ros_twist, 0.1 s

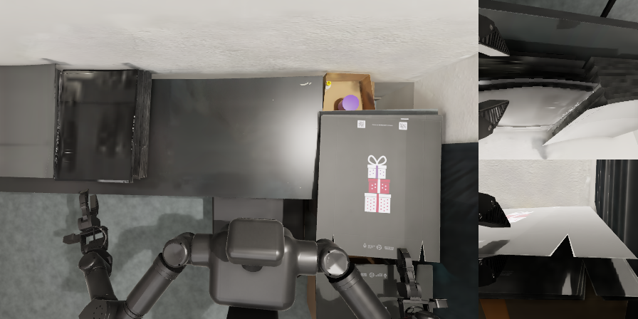R -93 -614 97, 92 5 -40, -40 1 -92, 34. L 116 752 114, 80 33 -50, 52 1 85, 59. Camera 313 -19 1311, -3 8 -100, 2 -100 -8

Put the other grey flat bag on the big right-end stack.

right_twist: {linear: {x: -0.031, y: -0.044, z: -0.093}, angular: {x: -0.11, y: 0.55, z: -0.06}}
right_gripper: {position: 0.037}
left_twist: {linear: {x: 0.000, y: 0.000, z: 0.000}, angular: {x: 0.00, y: 0.00, z: 0.00}}
left_gripper: {position: 0.060}
